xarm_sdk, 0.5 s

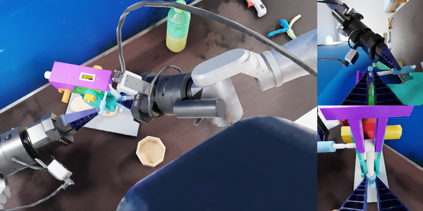R 396 -39 139, 55 58 -60, 73 -69 1, 18. L 368 29 217, -14 -99 3, -2 -2 -100, 10. Camera 136 6 878, 25 -15 -96, -52 -85 0
right.set_servo_cartesian([395.6, -39.5, 139.3, 179.4, -53.4, 47.2])
right.set_gripper_position(147)
left.set_servo_cartesian([367.7, 28.7, 216.9, -88.5, -0.7, 171.7])
left.set_gripper_position(86)

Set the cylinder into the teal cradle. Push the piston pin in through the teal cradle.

right.set_servo_cartesian([395.4, -37.6, 139.6, 179.6, -53.4, 47.1])
right.set_gripper_position(0)
left.set_servo_cartesian([375.7, 20.6, 216.5, -88.5, -0.9, 171.6])
left.set_gripper_position(0)
